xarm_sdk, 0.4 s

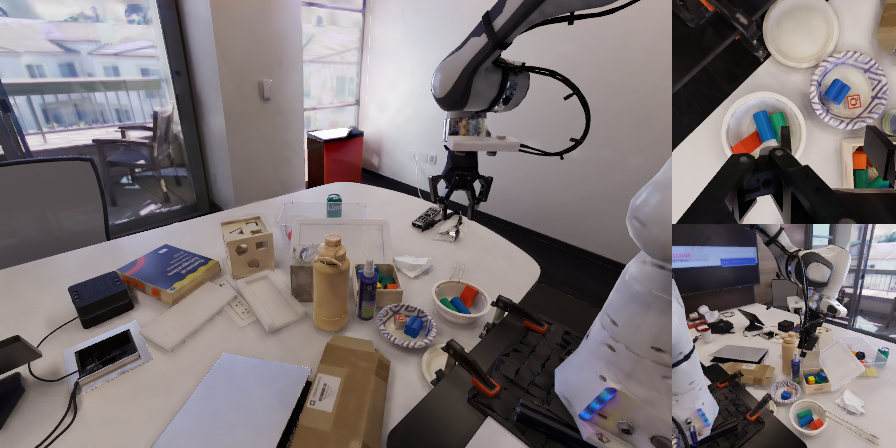R 360 -134 316, -25 20 -95, 67 74 -2, 57. Camera 50 533 655, 65 -60 -47, -67 -74 2
arm.set_servo_cartesian([360.0, -134.2, 316.3, -178.8, -18.5, 137.5])
arm.set_gripper_position(552)

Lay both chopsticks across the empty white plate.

arm.set_servo_cartesian([383.4, -188.4, 275.4, -179.9, -20.5, 132.1])
arm.set_gripper_position(502)
